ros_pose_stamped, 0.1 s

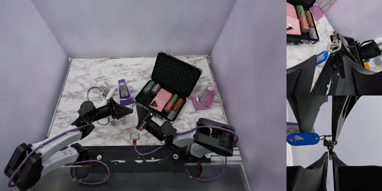R 205 -11 223, 58 79 21, -20 -12 97, 7. L 198 33 214, 38 -92 -3, -54 -25 80, 49. Camera -124 -47 905, 50 1 -86, -2 -100 -2
right_pose: {position: {x: 0.2054, y: -0.0110, z: 0.2233}, orientation: {x: 0.168, y: 0.605, z: 0.728, w: 0.276}}
right_gripper: {position: 0.0067}
left_pose: {position: {x: 0.1979, y: 0.0333, z: 0.2135}, orientation: {x: 0.711, y: -0.089, z: 0.344, w: 0.607}}
left_gripper: {position: 0.0494}

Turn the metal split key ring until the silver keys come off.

right_pose: {position: {x: 0.2033, y: -0.0083, z: 0.2233}, orientation: {x: 0.166, y: 0.605, z: 0.729, w: 0.275}}
right_gripper: {position: 0.0000}
left_pose: {position: {x: 0.1993, y: 0.0329, z: 0.2168}, orientation: {x: 0.687, y: -0.194, z: 0.440, w: 0.546}}
left_gripper: {position: 0.0511}
